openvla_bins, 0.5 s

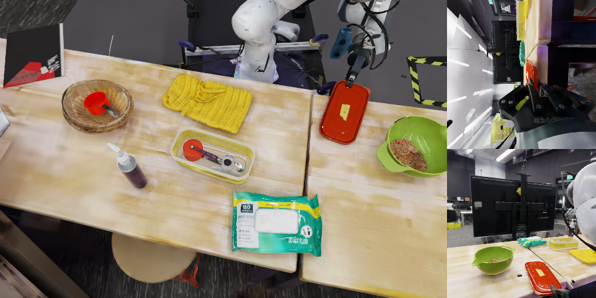R 428 -218 1021, -45 81 -38, 2 43 90, 14. Camera 821, 0 -46 -89

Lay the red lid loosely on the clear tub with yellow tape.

116 126 97 127 131 135 0
